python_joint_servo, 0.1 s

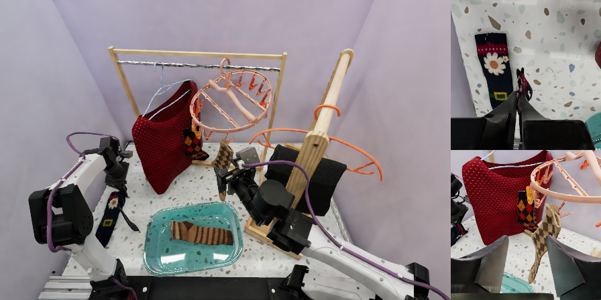R joints 58 55 55 9 27 -5, 249 -57 404, 85 50 12, 51 -86 2, 52. L joints 11 101 82 -52 -6 10, 355 399 123, 29 16 -94, 6 -99 -15, 4. Camera -121 -67 851, 69 2 -72, 1 -100 -1
right.servo_j([1.012, 0.963, 0.957, 0.153, 0.479, -0.092])
right.gripper.move(0.052)
left.servo_j([0.197, 1.766, 1.426, -0.908, -0.101, 0.176])
left.gripper.move(0.004)

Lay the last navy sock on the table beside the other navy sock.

right.servo_j([1.012, 0.964, 0.960, 0.153, 0.486, -0.092])
left.servo_j([0.191, 1.876, 1.519, -0.973, -0.070, 0.135])
left.gripper.move(0.000)
